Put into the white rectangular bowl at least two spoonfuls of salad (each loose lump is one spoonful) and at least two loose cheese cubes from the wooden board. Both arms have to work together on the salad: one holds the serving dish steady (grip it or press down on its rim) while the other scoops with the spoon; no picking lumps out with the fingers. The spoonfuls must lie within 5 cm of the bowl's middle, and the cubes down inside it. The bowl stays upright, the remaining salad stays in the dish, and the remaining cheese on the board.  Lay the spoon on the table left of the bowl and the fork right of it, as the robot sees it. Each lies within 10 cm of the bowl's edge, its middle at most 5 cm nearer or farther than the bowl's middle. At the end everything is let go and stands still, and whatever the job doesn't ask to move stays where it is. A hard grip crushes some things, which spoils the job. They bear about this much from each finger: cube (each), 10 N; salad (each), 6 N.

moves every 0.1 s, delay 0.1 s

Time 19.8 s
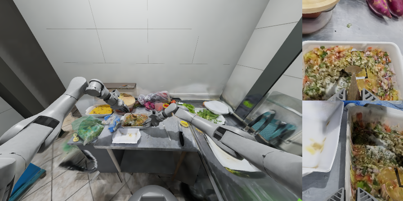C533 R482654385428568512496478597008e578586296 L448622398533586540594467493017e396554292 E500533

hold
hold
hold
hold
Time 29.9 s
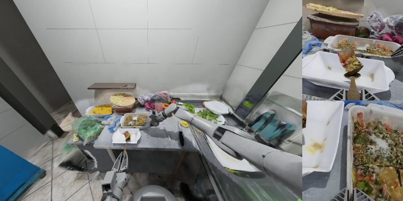C533 R482654385428568512496478597004e578587296 L456646322494525597598485510017e407578199 E500533

L498481503486501494490
L500482503487501494490e479471501
L500484503488501494490e483475501
L500490501491501496490
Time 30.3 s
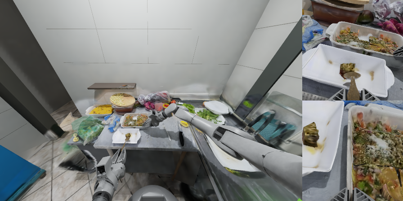C533 R482654385428568512496478597004e578587296 L454638325498543590597478513017e397567199 E500533

L502493500495501498490
L501498500
hold
hold
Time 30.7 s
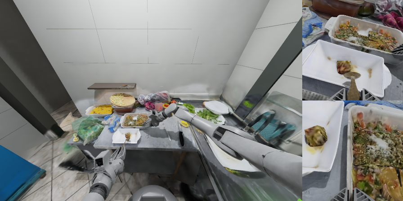C533 R482654385428568512496478597004e578587296 L455636325500549587596476514017e394563200 E500533

hold
L499500499501501501490
L500498499504501502490
L500498500510502504490
L501498499514503505490
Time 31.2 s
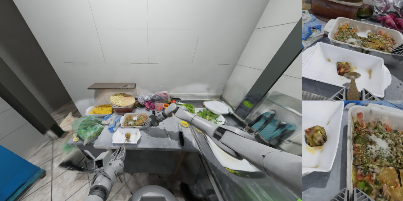C533 R482654385428568512496478597004e578587296 L455636324500543590597478510017e395564199 E500533

L501498506514502505490
L502497512513502505490
L507493525509501503490
L511491533504500501490
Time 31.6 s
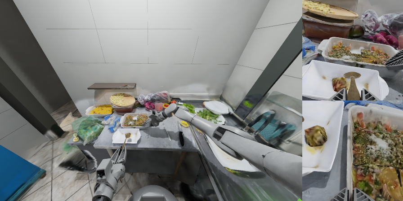C533 R482654385428568512496478597004e578587296 L456635329500528596598483505017e400571200 E500533

L515488543500500500490
L518488548497499498490e515530518
L516485549496500498490e514529521
L511484549495501497490
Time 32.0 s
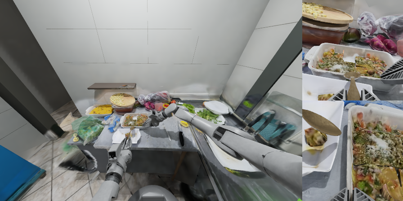C533 R482654385428568512496478597004e578587296 L462633343500532595598483506017e403580206 E500533

L501483547495503498490
L495483544494505498490
L489484539492508498490
L484484536492509499490
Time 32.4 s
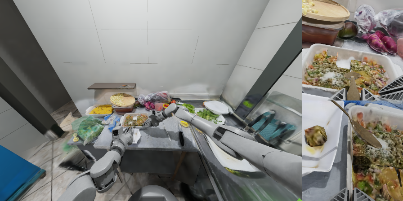C533 R482654385428568512496478597004e578587296 L461629361506542590598478503017e402585217 E500533

L478486534491511499490e481491533
L472489534490512498490e479486538
L468490536488512499490
L466490540488512499490
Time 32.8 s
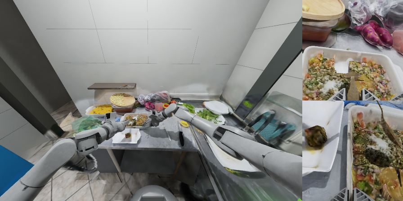C533 R482654385428568512496478597004e578587296 L452625374522555580596473492017e393580232 E500533

L468487541488510499490
L471488538487507499490
L479487535488504500490
L483485533488501500490
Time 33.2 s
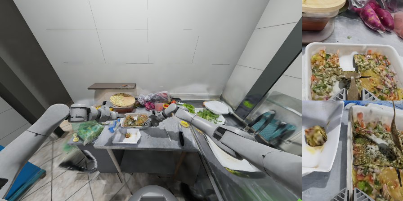C533 R482654385428568512496478597004e578587296 L443625386535570562593467485017e386567257 E500533

L488485529489500500490e501459554
L490484527491499500490e503459548
L485483524495498501490
L492486517498499500490
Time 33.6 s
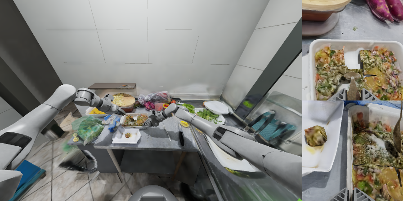C533 R482654385428568512496478597004e578587296 L439624394536580549593465489017e387554277 E500533

L499494508
L500498503e499491503
Le498492501
L497495503
